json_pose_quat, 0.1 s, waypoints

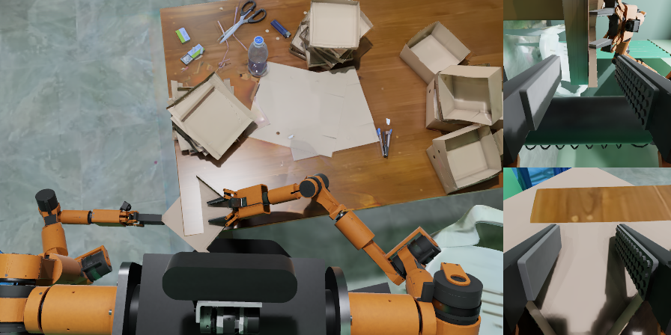R 282 85 17, -10 82 -57, 99 13 0, 47. L 255 245 3, 0 -100 0, -1 0 100, 46. Camera 17 -21 1337, 30 -1 -96, 3 -100 1
{"right": {"position": [0.282, 0.085, 0.017], "rotation": [0.348, -0.585, -0.665, -0.308], "gripper": 0.047}, "left": {"position": [0.255, 0.245, 0.003], "rotation": [0.708, 0.706, -0.004, 0.002], "gripper": 0.046}}

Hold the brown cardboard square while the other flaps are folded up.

{"right": {"position": [0.281, 0.083, 0.014], "rotation": [0.349, -0.587, -0.663, -0.308]}, "left": {"rotation": [0.709, 0.705, -0.001, 0.007], "gripper": 0.047}}
